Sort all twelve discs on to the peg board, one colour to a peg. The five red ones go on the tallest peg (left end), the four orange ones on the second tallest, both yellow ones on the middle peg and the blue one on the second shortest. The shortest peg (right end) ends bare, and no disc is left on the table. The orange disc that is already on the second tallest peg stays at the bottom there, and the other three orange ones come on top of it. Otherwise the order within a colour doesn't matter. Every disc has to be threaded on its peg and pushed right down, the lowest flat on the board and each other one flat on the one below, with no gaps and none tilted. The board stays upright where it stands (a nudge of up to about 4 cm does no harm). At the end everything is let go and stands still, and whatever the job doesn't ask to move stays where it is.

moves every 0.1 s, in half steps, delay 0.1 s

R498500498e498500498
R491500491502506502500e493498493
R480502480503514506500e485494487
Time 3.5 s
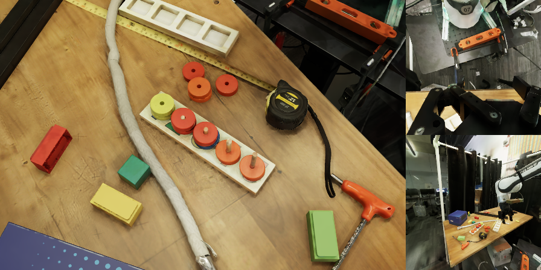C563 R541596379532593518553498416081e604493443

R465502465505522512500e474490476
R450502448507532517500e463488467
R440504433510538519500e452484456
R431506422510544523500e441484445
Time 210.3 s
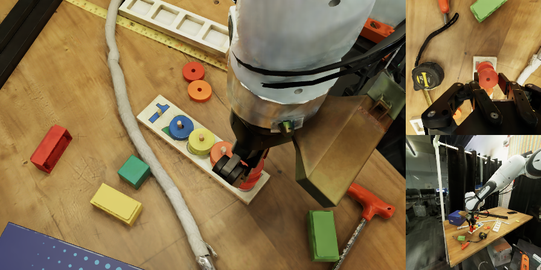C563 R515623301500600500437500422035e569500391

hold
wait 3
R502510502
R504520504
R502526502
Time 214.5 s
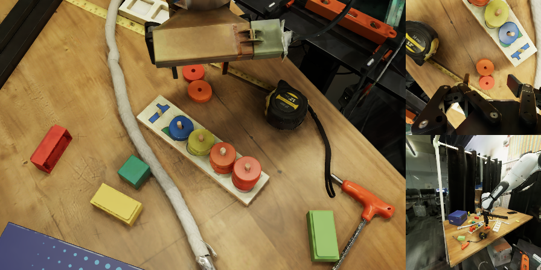C563 R499627340500600501401500489065e570494406

R499496492
R499498494
R499498494
R498498496
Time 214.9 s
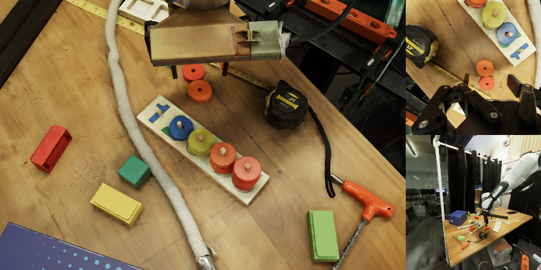C563 R499627339500600500400500492065e570494406

R498498496
R498498496
hold
hold
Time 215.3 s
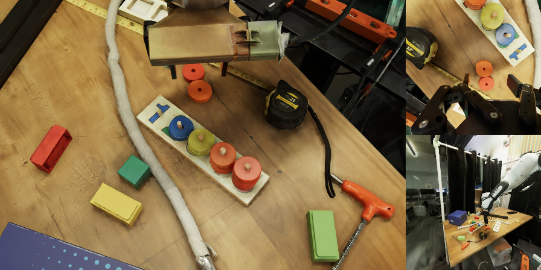C563 R498627339500600499400500492065e570494406

hold
hold
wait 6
R504504500502500498490
R504508500502500498490
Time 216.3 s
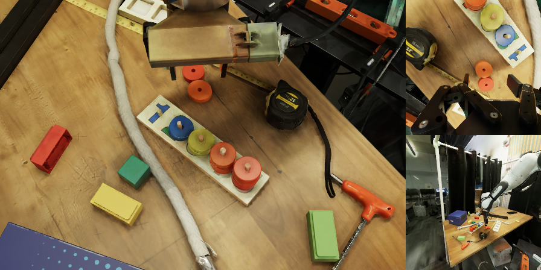C563 R498627338500600500400500492063e570495406

R504520500502500498493
R502532500
R500542500
R498550498
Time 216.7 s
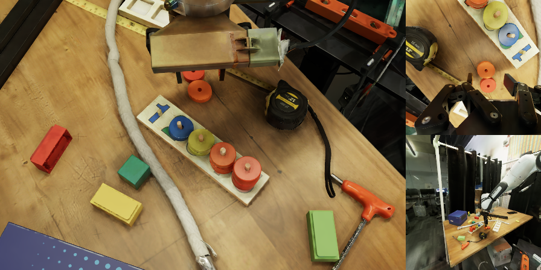C563 R499630339501600501400501492056e569495404

R496548496
R497546494
R497534494
R497522494496496504500
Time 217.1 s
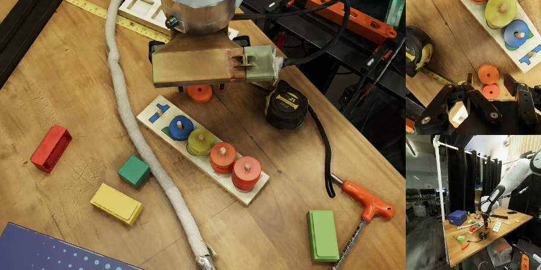C563 R499637339502600502400502493056e566497401

R497510494496496504500
R497504494496496502500
R498500496
R498500496
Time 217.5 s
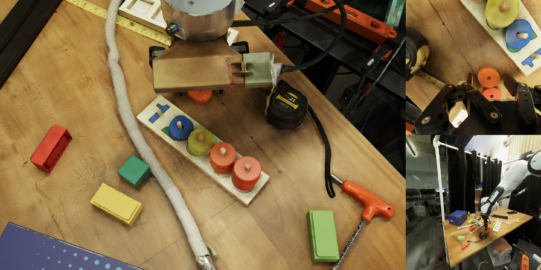C563 R499638339501600502400501493056e566498399

R498500496496496502500
hold
hold
hold
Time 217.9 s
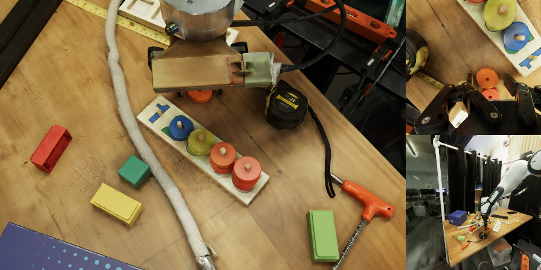C563 R498638338500600500400500492056e566498399

R504504504
R504502504
R502502504
hold
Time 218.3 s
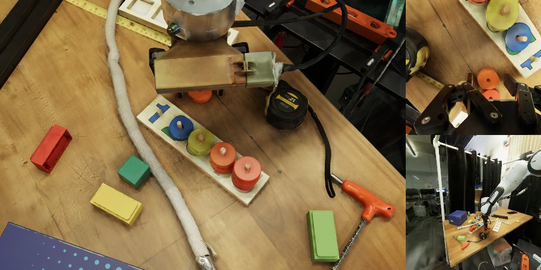C563 R499638338500600500400500491056e566498399

R500498502500500500469
R500498502500500500469
R500498500500500500472
R500498500500500500482
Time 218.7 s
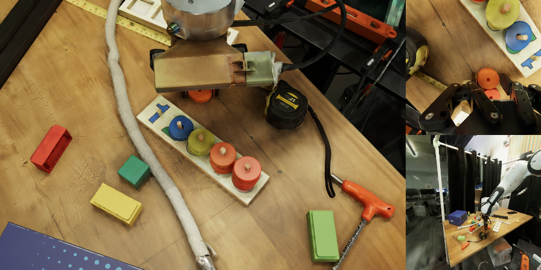C563 R499638339501600500400501492035e565498399

R500498500500500500489
R500498500500500500489
R500498500500500500489
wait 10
R500486500
R500474500
R502444502
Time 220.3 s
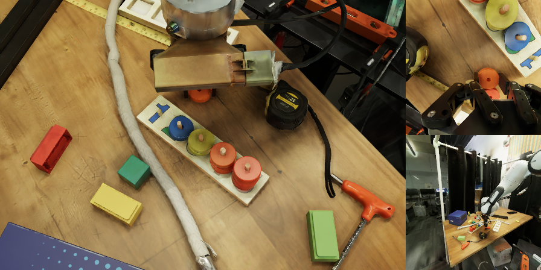C563 R498637338500600499400500492035e566497401

R504416504
R506404497504494498490
R507402489504486500490
R515430463504466500490
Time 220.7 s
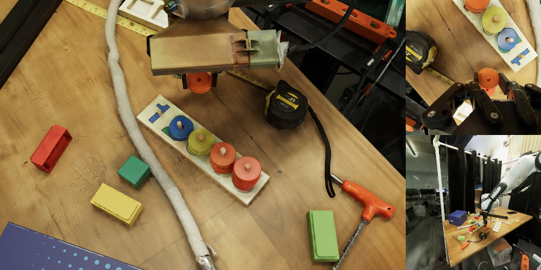C563 R499625336500600498401500490035e570495405

R523458440506450501490
R530486410508432501490
R532502390508420501490
R528510382508416501490
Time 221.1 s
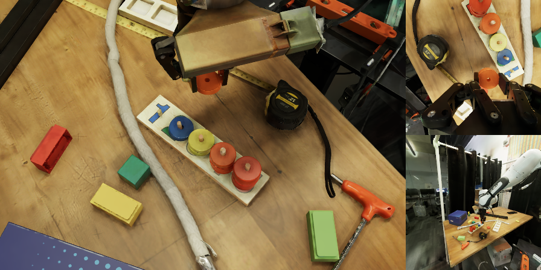C563 R504618325500600496408498461035e572494405

R522516381510416501490
R512518403510430499490
R507518422510444499490
R498518454508466499490
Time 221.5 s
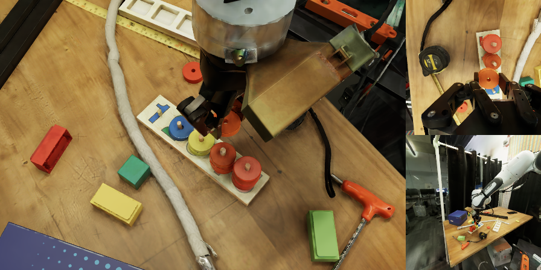C563 R508618310500600497429498429035e570497399

R494516473508480501490
R493522489508490501490
R494528495508494501490
R496530496508496501490
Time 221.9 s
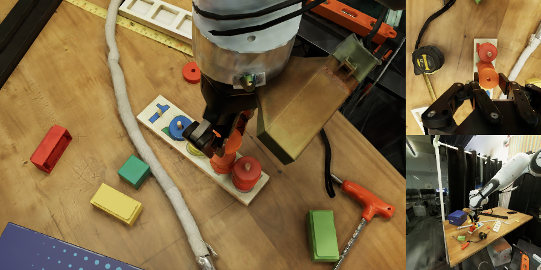C563 R508620307500600497435498424035e569498396

R494532495506498501490
R495526494506498501490
R493520493
R493516491
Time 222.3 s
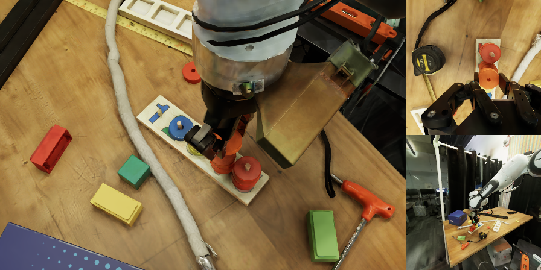C563 R508622308501600499435500424035e568499395

R493514491
R493514491
R493514491
R493514493
R494510495
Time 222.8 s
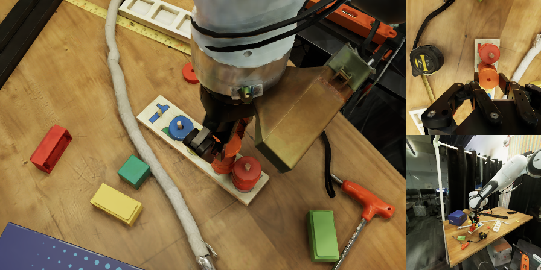C563 R508623307501600499436500423035e568499394

R496504498
R496500502
R498496504
R499496506
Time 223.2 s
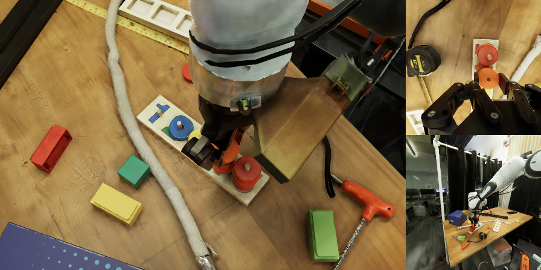C563 R507624306500600500436500423035e567500392

R501496506
R504496504
R506496505
R506496505
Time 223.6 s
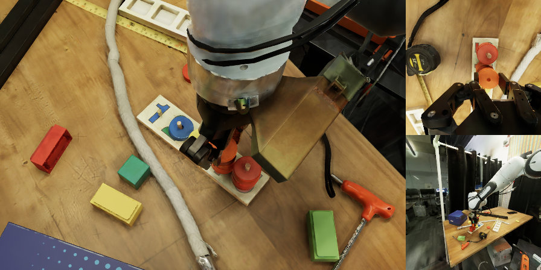C563 R507624307500600500436500423035e567500392

R504496502
R502496502
R502496502
R502496502
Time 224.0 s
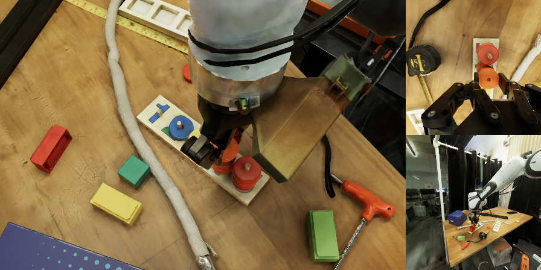C563 R507624307500600500436501423035e567500392

R502498502
hold
hold
hold
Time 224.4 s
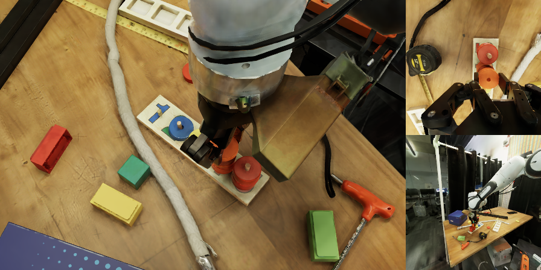C563 R507624307500600500436501424035e567500393

hold
R502504500
R504506500
R504508498
R502508498
R500506498
R500506498
R498506496
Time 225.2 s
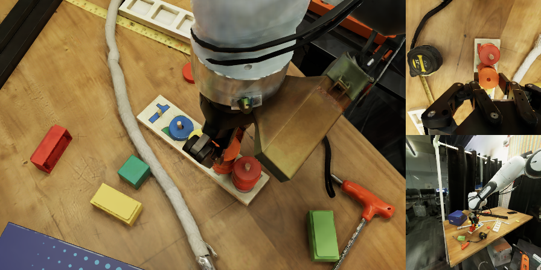C563 R508624307501600501436501424035e567500392

R498506496
R498506496
R498506496
R498506496
R499506494
R497504494
R497504494
R498504496
R498504498
hold
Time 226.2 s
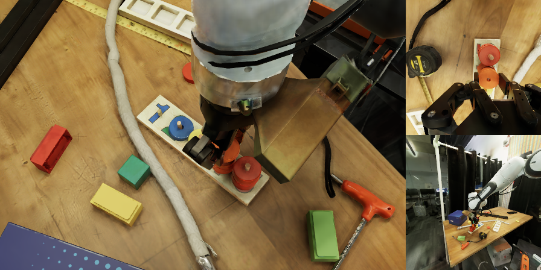C563 R508625307500600500436500423035e567500392

hold
hold
R500500498
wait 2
R500502498
R500504498
R500504500
R500504500
R500510500
R500514502
R502514502
R502514502
R502514502
R502514502
R502514502
R502514502
R502514502
R502514502
R500500502
R498486504
R498486504
R498488504
R498488504
R498488504
R498488504
R498488504
R498488504
R500488504
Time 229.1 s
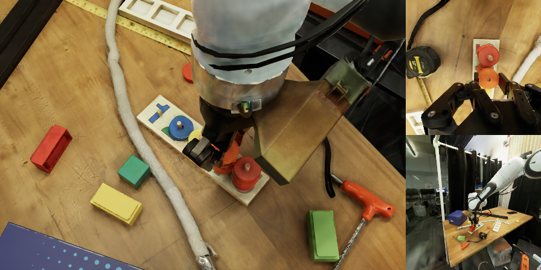C563 R507625306500600500436500423035e567500392

R499490506
R501492506
R501496506
R504498504
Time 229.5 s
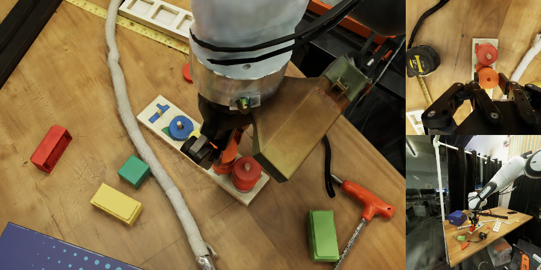C563 R507624306500600500435500424035e567500393

R502500502
hold
hold
hold
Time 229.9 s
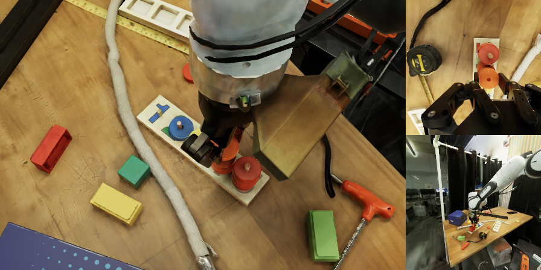C563 R507624307500600500435500424035e567500393

hold
R500504500
R500508500
R500510500
R500510500
R500510500
R500512500
R500512500
R500512500
R500510498
R498508498
R498504496
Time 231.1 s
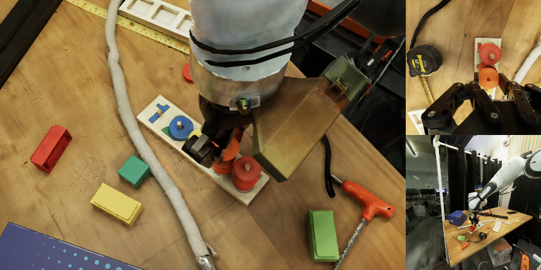C563 R508625307501600501435501424035e567500392

R498502496
R496502496
R498502496
hold
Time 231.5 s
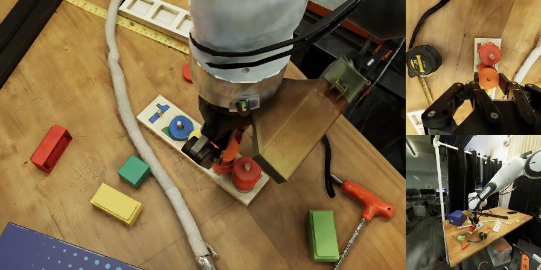C563 R507625307500600501435501424035e567500392

hold
hold
hold
hold
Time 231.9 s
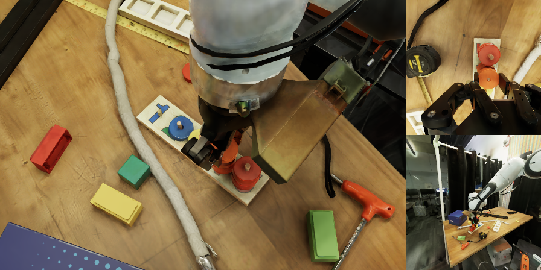C563 R507626307500600500436500423035e567501392

R500502500
hold
hold
hold
R500502500
R500504500
R500506500
R500504500
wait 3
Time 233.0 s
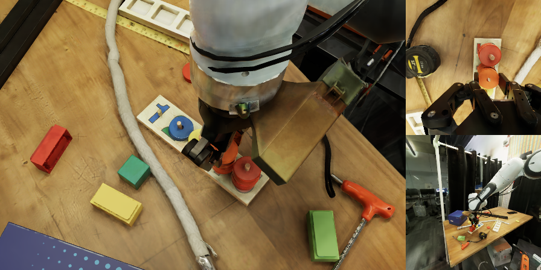C563 R507626307500600500436500423035e566501391

hold
R502504500
R502510502
R502510502
R502508502
R500504500
hold
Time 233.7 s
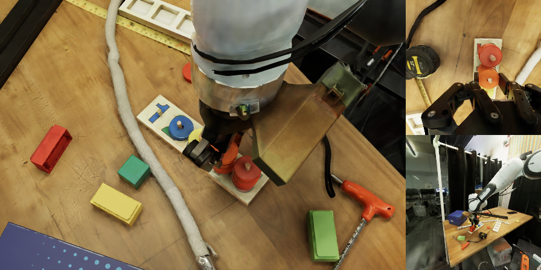C563 R508628307500600500436500423035e566501391

hold
R500500500500500500530
R500500500500500500530
R500488500500500500530
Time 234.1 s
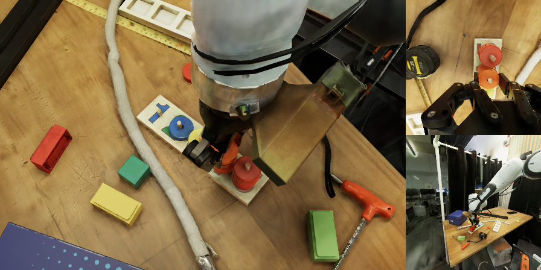C563 R508628307500600500436500423045e566501391

R500476500500500500521
R497452508500508500512
R496428518500514500500
R490428545500534500500
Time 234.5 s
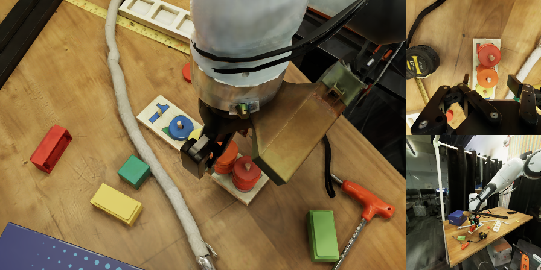C563 R507625307499600499435499424066e567500393

R486436573502554498500
R483458605502574498500
R481474625504586496500
R484484635502594496500
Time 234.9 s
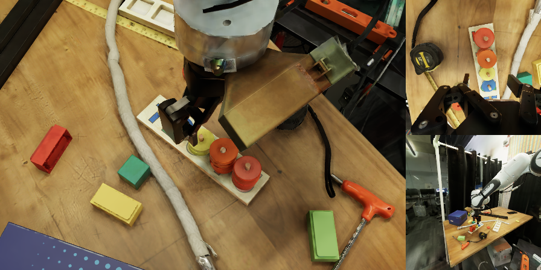C563 R502619317499600499416499446066e569497399

R484486635502596496500
R485484631502596498500
R485484627500596500500
R488482613500586500500
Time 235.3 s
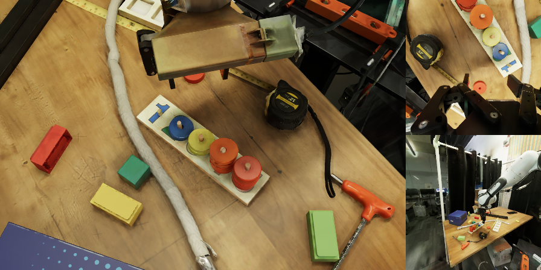C563 R497619335501600500401501490066e571494407

R491484600500576502500
R496492570500556502500
R500502544500538502500
R504522522500524502500
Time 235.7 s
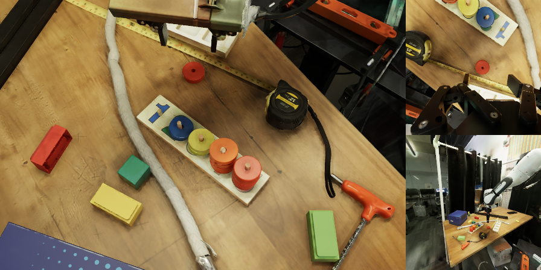C563 R495619347501600500402501520066e572492412

R503538512500514502500
R501542506500510502500
R500542504500508502500
R496528502500508502500
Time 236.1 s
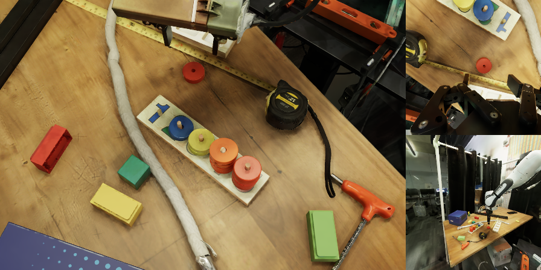C563 R496625349501600500403501523066e572493412

R496514500500508502500
R496504500500508500500
R496498500500508500500
R496496498498508500500
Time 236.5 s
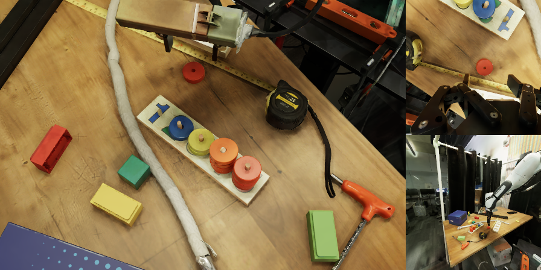C563 R496627349500600501403500523066e570493410

R496496498498508500500
R498496498
R498496498
R500496496
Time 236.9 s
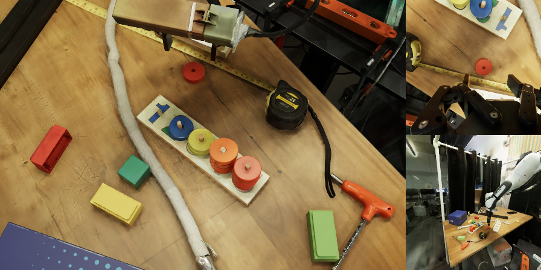C563 R495627350500600500403500526066e570493410

R500496496
R503496494
R502498496
hold
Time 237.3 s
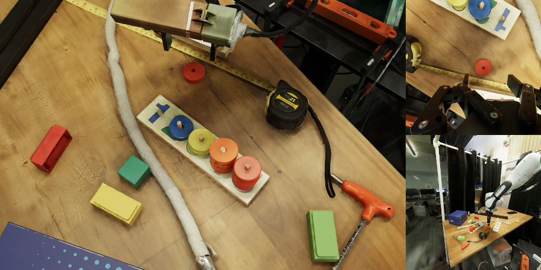C563 R496627349500600500404501526066e570493410

hold
hold
hold
R503504494502498500490
R503508488502498500490
